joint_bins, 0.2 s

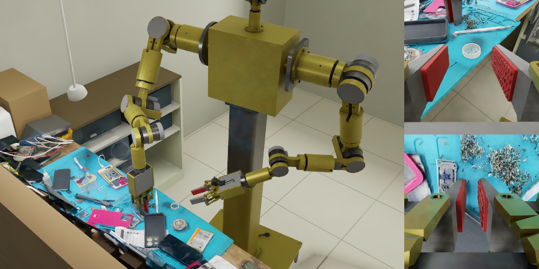R joints -55 95 -145 73 27 -98 -23, 482 -190 20, -1 0 -100, -98 21 1, 12. L joints -72 -86 147 -109 2 32 13, 357 -38 65, 43 -80 -42, -88 -47 -1, 44. Torso joints 375. Base. Camera 1492 699 1283, -70 -43 -56, -53 85 0

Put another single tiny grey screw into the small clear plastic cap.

128 128 128 128 128 128 128 14 128 128 128 128 128 128 128 140 128 128 128 128
